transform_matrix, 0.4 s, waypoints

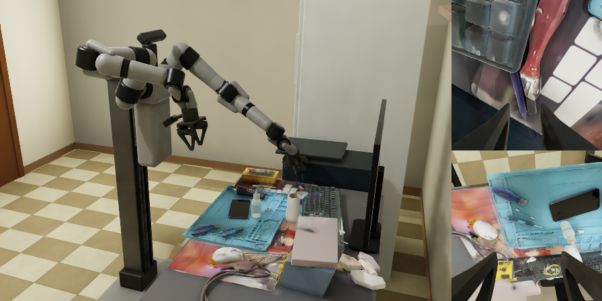R 292 -265 309, 17 -2 -98, 11 99 0, 59. L 594 156 48, 25 15 -96, -88 -38 -29, 28. Camera 900 -1663 843, -31 89 -34, 94 33 0
right matrix: -0.978 0.115 0.172 0.292 0.113 0.993 -0.023 -0.265 -0.174 -0.003 -0.985 0.309; gripper: 0.059
left matrix: 0.410 -0.878 0.247 0.594 -0.911 -0.385 0.147 0.156 -0.034 -0.285 -0.958 0.048; gripper: 0.028

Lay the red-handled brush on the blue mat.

right matrix: -0.978 0.117 0.173 0.292 0.114 0.993 -0.024 -0.265 -0.174 -0.004 -0.985 0.309; gripper: 0.060
left matrix: 0.411 -0.880 0.239 0.597 -0.911 -0.387 0.142 0.158 -0.032 -0.276 -0.961 0.013; gripper: 0.029
